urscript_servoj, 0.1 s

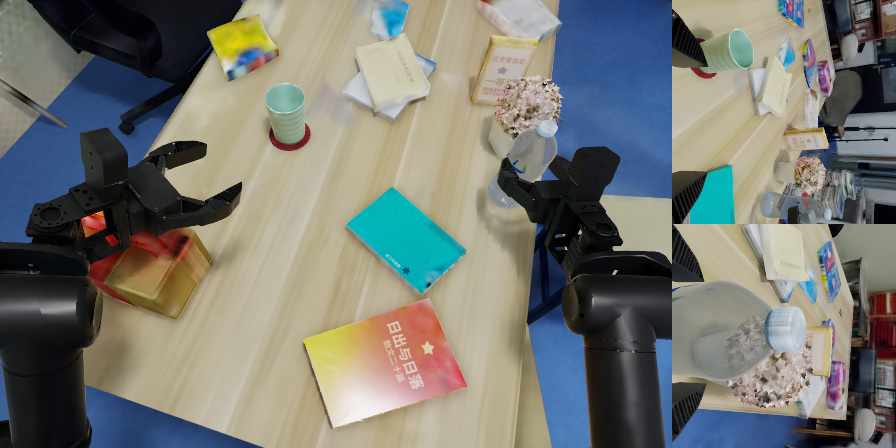R joints -33 -18 18 -84 -21 37 10, 705 -161 116, 87 35 -36, 37 -93 0, 79. L joints 4 18 26 -143 2 61 -53, 462 292 225, 83 -44 -33, -49 -87 -6, 83. Camera 160 24 750, 44 14 -89, 31 -95 0
servoj([-0.5725, -0.3073, 0.3059, -1.4602, -0.3671, 0.6482, 0.1680]) # right
rq_move(42) # right
servoj([0.0719, 0.3063, 0.4604, -2.4978, 0.0334, 1.0606, -0.9293]) # left
rq_move(29) # left

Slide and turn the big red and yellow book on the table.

servoj([-0.5334, -0.3298, 0.2901, -1.5361, -0.3830, 0.6818, 0.1585]) # right
rq_move(0) # right
servoj([0.1045, 0.4286, 0.3798, -2.4129, 0.0553, 0.9275, -1.0391]) # left
rq_move(88) # left
